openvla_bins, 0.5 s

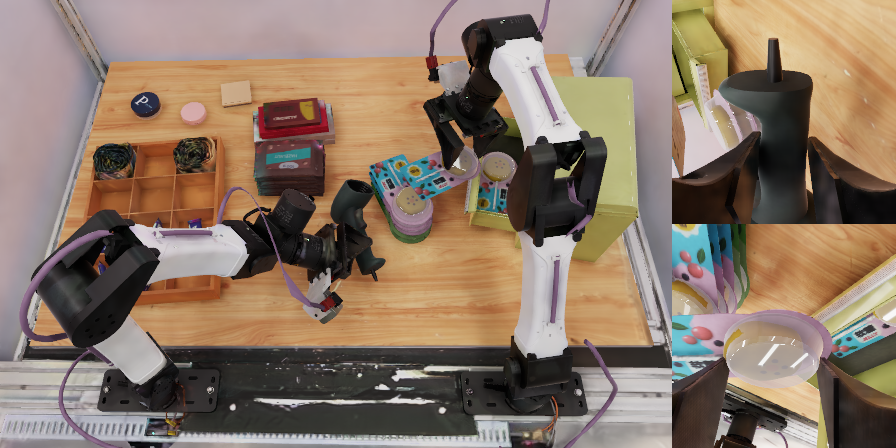R 227 -125 965, -19 47 86, 88 -32 37, 64. L 42 44 958, 83 26 49, -55 49 67, 35. Camera 936, -3 -48 -88

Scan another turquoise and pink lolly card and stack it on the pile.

108 138 121 102 147 194 144 128 128 128 128 128 128 0
